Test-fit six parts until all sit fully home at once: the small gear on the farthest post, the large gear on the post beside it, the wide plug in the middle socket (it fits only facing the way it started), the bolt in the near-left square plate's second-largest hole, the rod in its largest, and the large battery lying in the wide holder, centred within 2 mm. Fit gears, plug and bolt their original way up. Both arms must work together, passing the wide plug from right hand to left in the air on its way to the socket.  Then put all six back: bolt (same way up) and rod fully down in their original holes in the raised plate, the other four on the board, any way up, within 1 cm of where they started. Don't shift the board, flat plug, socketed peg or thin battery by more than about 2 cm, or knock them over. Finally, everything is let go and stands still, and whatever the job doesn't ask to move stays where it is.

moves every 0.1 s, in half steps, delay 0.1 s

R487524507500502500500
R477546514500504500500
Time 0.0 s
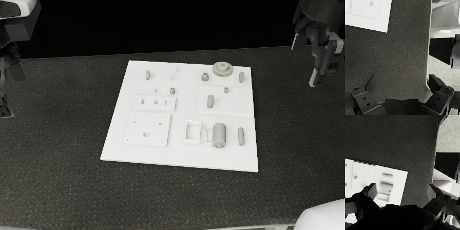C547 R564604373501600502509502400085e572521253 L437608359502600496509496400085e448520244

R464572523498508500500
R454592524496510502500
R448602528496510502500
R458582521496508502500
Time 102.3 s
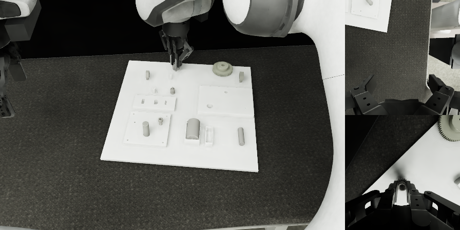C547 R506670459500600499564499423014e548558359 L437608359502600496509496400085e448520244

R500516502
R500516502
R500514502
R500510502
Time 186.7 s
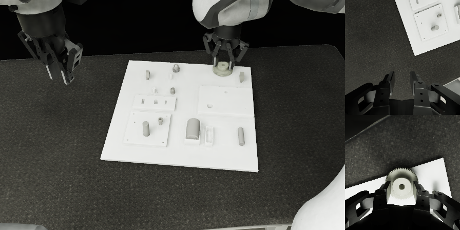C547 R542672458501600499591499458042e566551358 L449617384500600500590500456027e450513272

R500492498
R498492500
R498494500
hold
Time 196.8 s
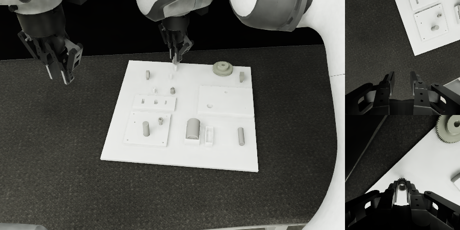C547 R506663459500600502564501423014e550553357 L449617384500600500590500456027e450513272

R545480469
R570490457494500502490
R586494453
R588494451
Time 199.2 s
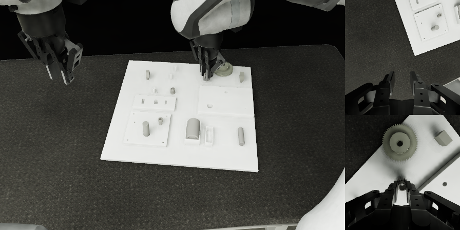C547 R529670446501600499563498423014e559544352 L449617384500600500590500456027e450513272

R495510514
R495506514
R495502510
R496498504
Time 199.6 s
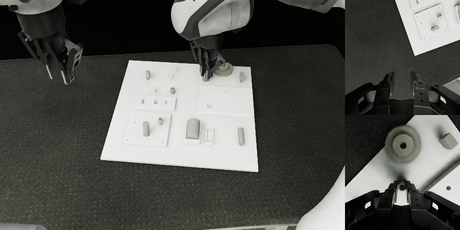C547 R529672448501600500564499423014e559545354 L449617384500600500590500456027e450513272

R496498500
R498498496
R498498496
R500498496
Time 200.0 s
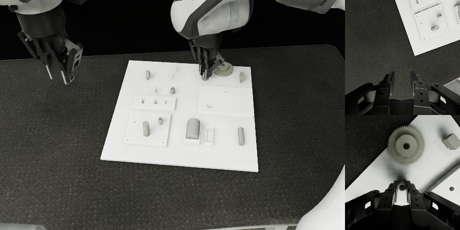C547 R528672449500600500564500423014e558546354 L449617384500600500590500456027e450513272

R500498496
R502498496
R502498496
R502498496
R502498496
R500498496
R500498496
R500496496500500500516
R500496498500500500516
R500496498500500500516
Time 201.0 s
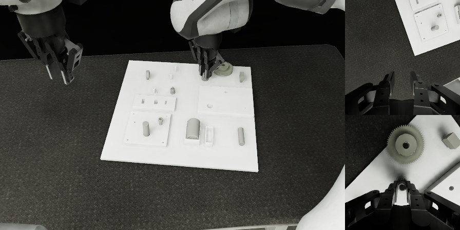C547 R528672449500600499564499423019e558546354 L449617384500600500590500456027e450513272

R500496498500500500507
R500496498
R500496498
R500496498
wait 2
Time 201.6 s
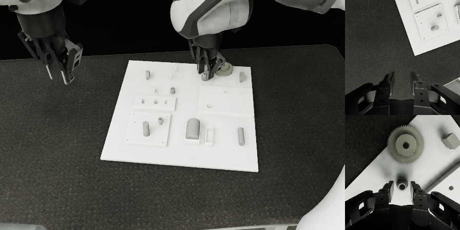C547 R528672449500600499564499423030e558546354 L449617384500600500590500456027e450513272

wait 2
R500494496
R500484496
R500472496
R500464498
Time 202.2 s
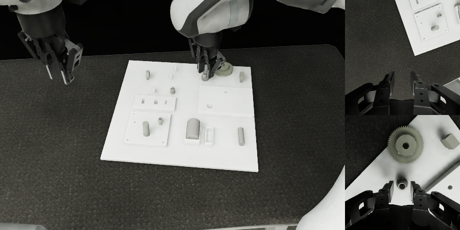C547 R528671449500600499564499423030e558545353 L449617384500600500590500456027e450513272

R497444492
R493430487
R477434464
R463444441
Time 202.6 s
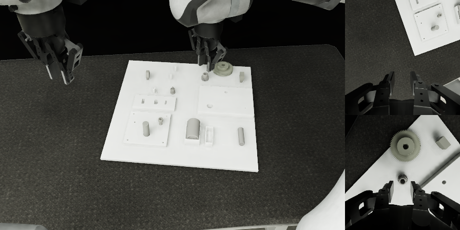C547 R528663449500600499564499423030e558541350 L449617384500600500590500456027e450513272

R456458426
R451478414
R451490410
R449498408
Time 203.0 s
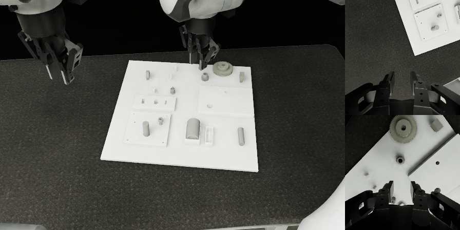C547 R519656438501600498565498424030e557535343 L449617384500600500590500456027e450513272

R463502433
R463502435504504502500
R459502435506504502500
R452502428506504502500
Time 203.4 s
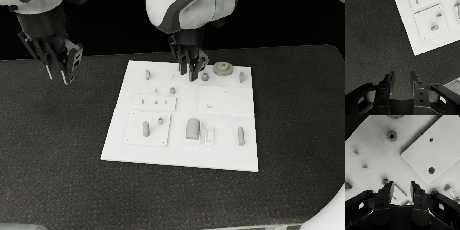C547 R514656428501600497566497425030e555531339 L449617384500600500590500456027e450513272

R460502443506504502500
R457500438506504502500
R455500436506504502500
R450502428506504502500
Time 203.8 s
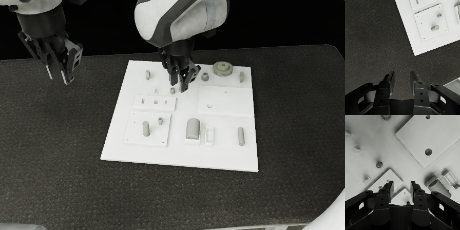C547 R507656418501600497566497425030e554528334 L449617384500600500590500456027e450513272

R458500442506504502500
R462508445506504502500
R468514453506504502500
R469520457506504502500
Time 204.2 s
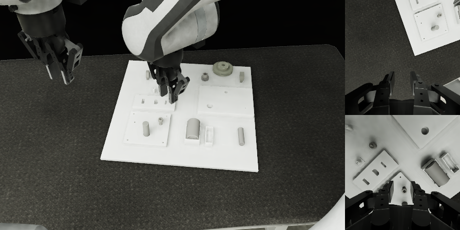C547 R501657409501600497566496425030e552526330 L449617384500600500590500456027e450513272

R471520464506504502500
R474516472506504502500
R483518485508504503500
R488520495508504503500
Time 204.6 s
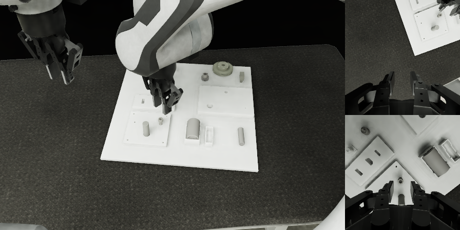C547 R497660402501600496565496424030e551526329 L449617384500600500590500456027e450513272

R494522502506502502500
R496524506506502502500
R493526507506502502500
R493530509506502500500
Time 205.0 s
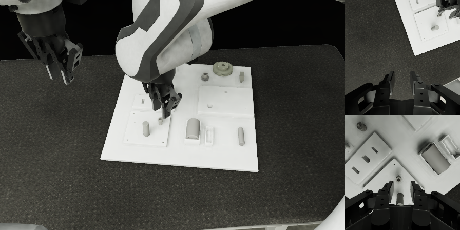C547 R497661401501600497565497424030e551526329 L449617384500600500590500456027e450513272

R493530509506502500500
R493526511506502500500
R493522513506502500500
R493518513508500501500
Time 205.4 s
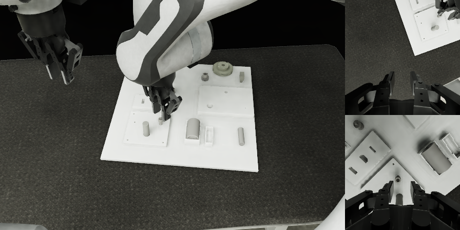C547 R497663401501600496564497424030e550526330 L449617384500600500590500456027e450513272

R493516513508500501500
R495514514508500501500
R495514514506500500500
R495514510
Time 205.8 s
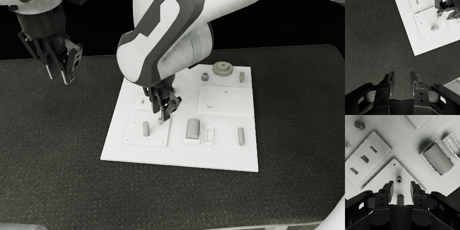C547 R497664401500600498564498424030e550526330 L449617384500600500590500456027e450513272

R497510508
R498506506
R500500504
R500498504
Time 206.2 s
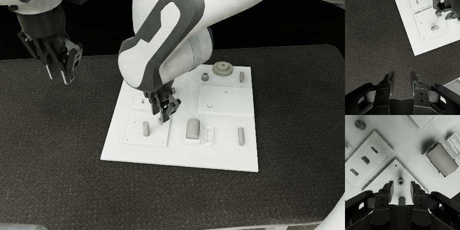C547 R496666402500600499564499424030e550527332 L449617384500600500590500456027e450513272

R500496504
R500496504
R500496504
hold
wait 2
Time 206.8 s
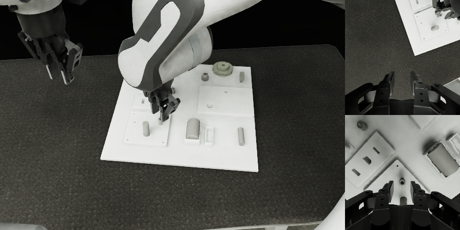C547 R496665403500600499564500423030e550527332 L449617384500600500590500456027e450513272

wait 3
R500508498
R500516498
R500522498
R500520498
R500520502
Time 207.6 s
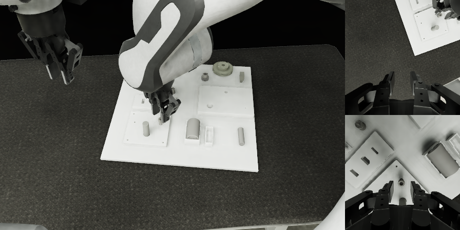C547 R496667402500600499564499424030e550528332 L449617384500600500590500456027e450513272

R498520504
R498520506
R496522506
R496518506
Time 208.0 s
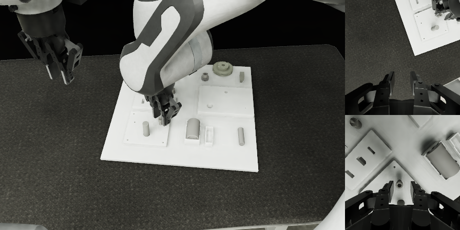C547 R497669402501600498565498424030e549529333 L449617384500600500590500456027e450513272

R495512508
R493508507
R493504507
R494504505
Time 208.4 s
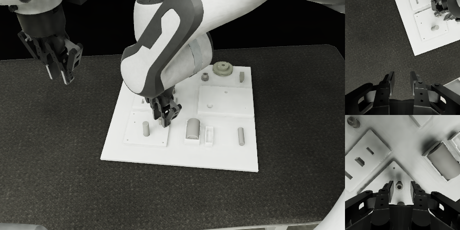C547 R497670402501600498565498424030e549529334 L449617384500600500590500456027e450513272

R496504506
R496506504
R498504502
hold
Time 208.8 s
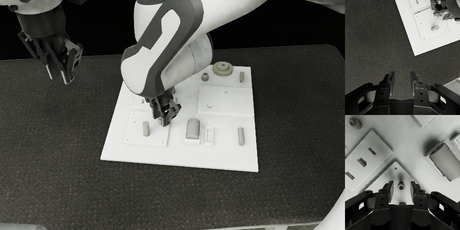C547 R496670402500600499564499424030e549530335 L449617384500600500590500456027e450513272

hold
hold
hold
hold
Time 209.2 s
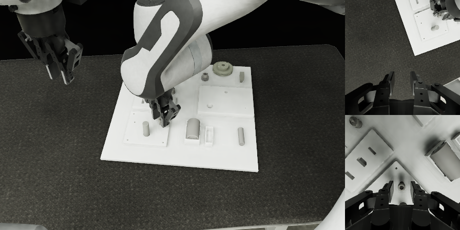C547 R496671402500600499564499424030e548530335 L449617384500600500590500456027e450513272

R500500500500500500470
R500500500500500500470
R500500500500500500473
R500500500500500500484
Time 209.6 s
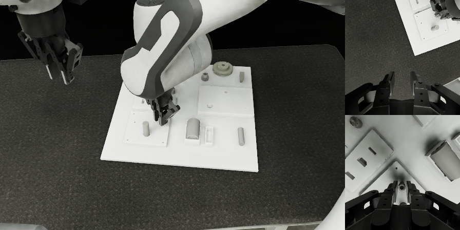C547 R496671403500600499564499423014e548530335 L449617384500600500590500456027e450513272

R500500500500500500489
R500500500500500500489
R500500500500500500489
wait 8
R500494498
R500490498
R500484498
R500480498
R500468498
R500456498
R500442498
R502432498
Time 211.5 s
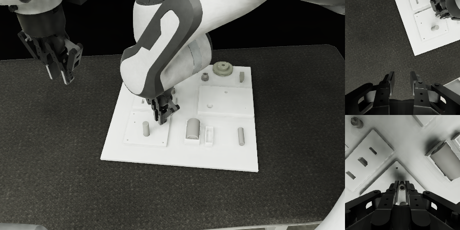C547 R496670403500600499565499424012e549529334 L449617384500600500590500456027e450513272

R506416500
R510408499
R534414505494502500490
R555426514490500499490
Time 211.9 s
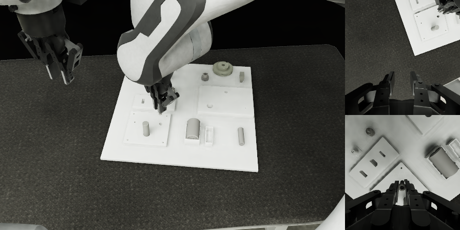C547 R496660405501600502564501423012e550526330 L449617384500600500590500456027e450513272

R563442517490498501490
R572464524488498501490
R576480526486498501490
R576490528486498501490
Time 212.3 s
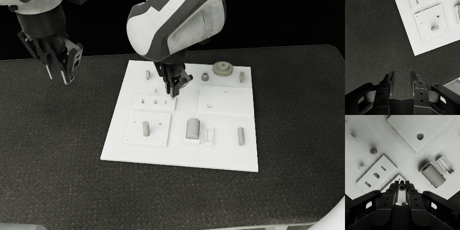C547 R507653411502600500563499423012e555524327 L449617384500600500590500456027e450513272

R578494532484498503490
R575496536484498503490
R571500538484498503490
R569502540484496505490
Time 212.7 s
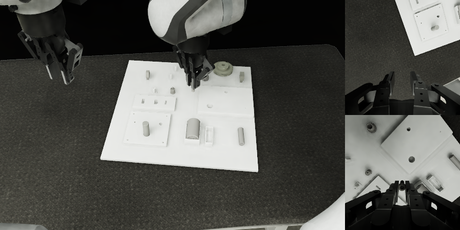C547 R519652417504600497563495422012e557524329 L449617384500600500590500456027e450513272

R567502542484496505490
R565502541484496505490
R567504543486498505490
R565508543486498505490
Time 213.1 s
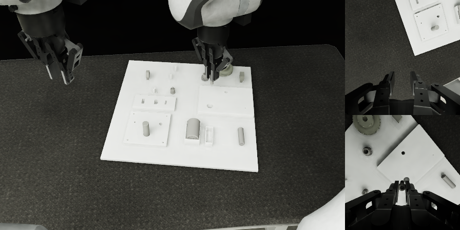C547 R533652426505600493563491423012e560527334 L449617384500600500590500456027e450513272

R559510539486498505490
R538508525485496507490
R519520514487496507490
R504530504489496507490
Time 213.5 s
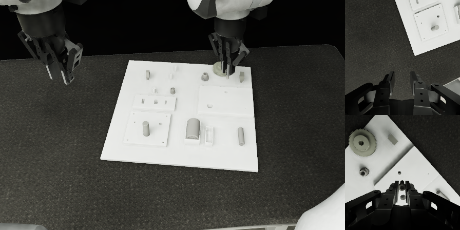C547 R542654431506599489562488423012e562530339 L449617384500600500590500456027e450513272

R496534500491496507490
R494532498491496507490
R494528500493498507490
R494522502496498506490
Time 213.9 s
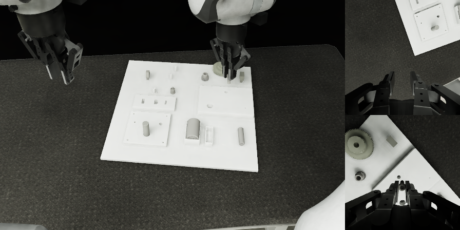C547 R542659431506599487563486423012e563532342 L449617384500600500590500456027e450513272

R494518504498498506490
R494518504500498506490
R494518502500498506490
R494518502500498506490
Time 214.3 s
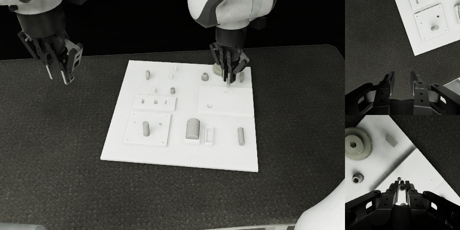C547 R542662431505599486563486423012e562534343 L449617384500600500590500456027e450513272

R494512500498498506490
R494506500498498506490
R496502500498498506490
R496498502500498506490
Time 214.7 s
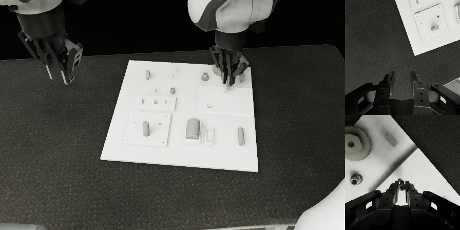C547 R542664431505599486563486423012e562535344 L449617384500600500590500456027e450513272

R494498502500498506490
R494498502500498506490
R496498500
hold
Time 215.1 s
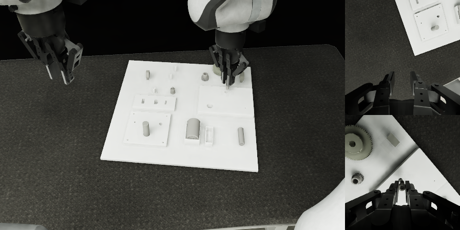C547 R542664432504599486563487424012e562535344 L449617384500600500590500456027e450513272

hold
hold
hold
R496500498
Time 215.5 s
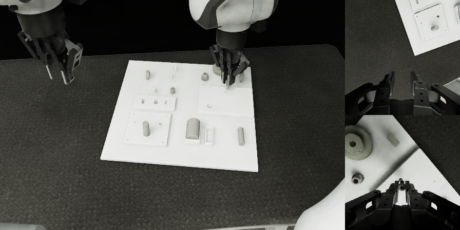C547 R542664432503599486564487424012e563535344 L449617384500600500590500456027e450513272

R496502498
R496504498
R498506498
R500508498
R500510498
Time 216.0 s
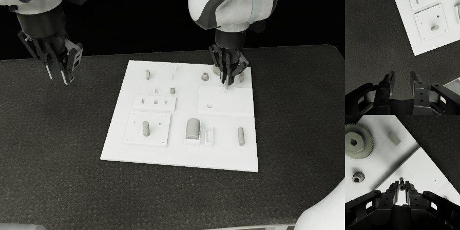C547 R541664432503599486564488424012e563535345 L449617384500600500590500456027e450513272

R500512498
R500512498
R502512498
R502510498
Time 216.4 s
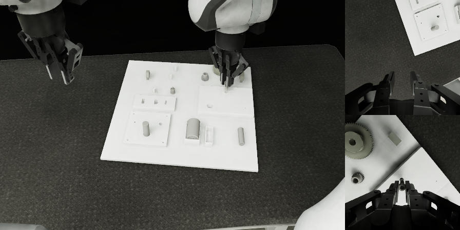C547 R541665432502599486564488424012e563535345 L449617384500600500590500456027e450513272

R502510498
R502508498
R502508498
R500508498
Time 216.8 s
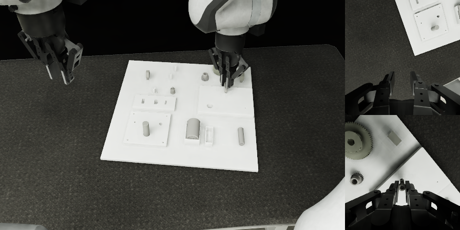C547 R541666431502599486564488424012e563536346 L449617384500600500590500456027e450513272

R500508500
R502508500
R502506500
R502506500
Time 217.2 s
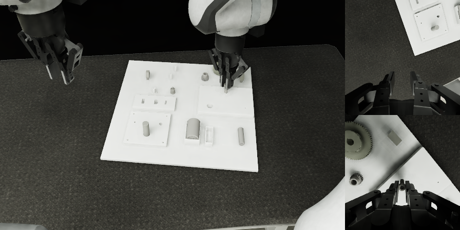C547 R541667431502599486564488424012e563536346 L449617384500600500590500456027e450513272

R502508502
R502508502
R502508502
R502508502
R502508502
R502508502
R502508502
R502508502
R502506502
R500506502
R498506500
hold
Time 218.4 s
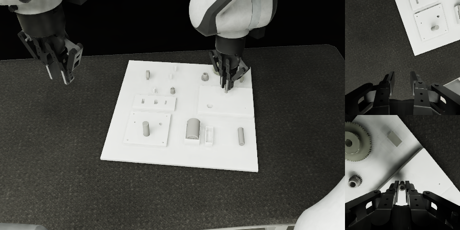C547 R542668432502599486564488424012e563536346 L449617384500600500590500456027e450513272

R498496500
R498494500
R498494500
R500498498508500499490
R500500496516500499490
R500502494526500500490
R501502492534500503490
R501504492528500502490
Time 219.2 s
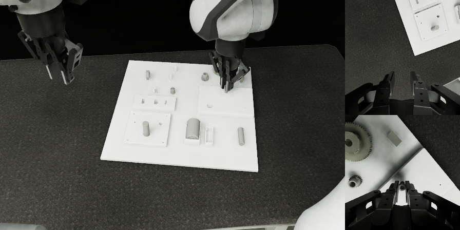C547 R542669431502600491564492423012e563536345 L449617384500600500590500456027e450513272

R500504494520500502490
R500500500500500500490
hold
hold
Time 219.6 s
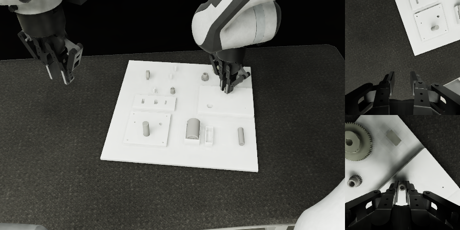C547 R542670431501600497564497423012e563534344 L449617384500600500590500456027e450513272

hold
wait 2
R500498500500500500516
R500498500500500500516
R500498500500500500516
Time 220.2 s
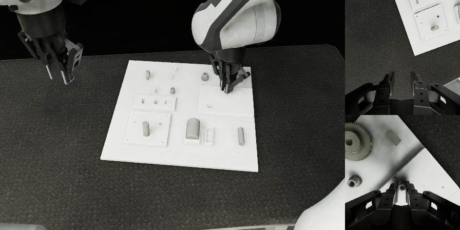C547 R542671431501600497564497423016e563534344 L449617384500600500590500456027e450513272

R500498498500500500507
R502494498
R502492496
R502492496
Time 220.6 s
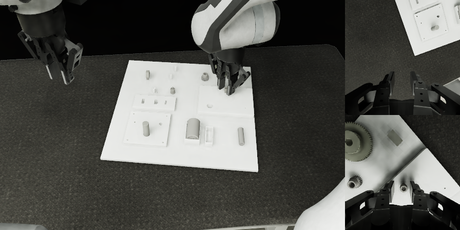C547 R541671432501600497564497423028e563535345 L449617384500600500590500456027e450513272

R502492496
R502492496
R502492496
R502494494
R502484494
R502474494
R503464492
R501458490
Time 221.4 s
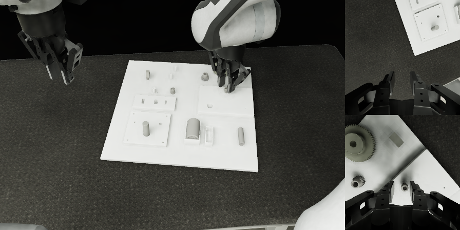C547 R541669432502600497564497423028e563534344 L449617384500600500590500456027e450513272

R497446488
R491436483
R471438468
R450444452
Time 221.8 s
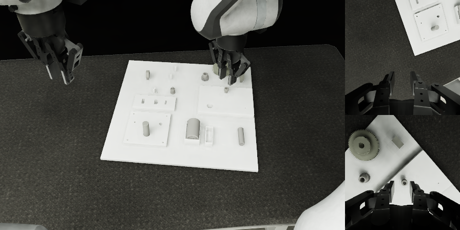C547 R541661432502600498564497424028e563531340 L449617384500600500590500456027e450513272

R442458445
R433478436
R429492432
R429502432
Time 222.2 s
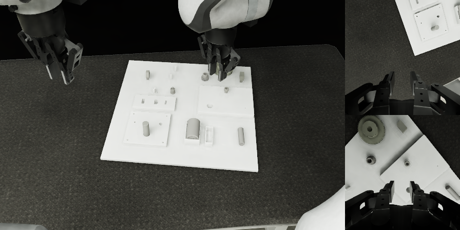C547 R532654427502600498565497424028e561527334 L449617384500600500590500456027e450513272

R427504432500504502500
R425504434
R429502440504504504500
R426502442504504504500
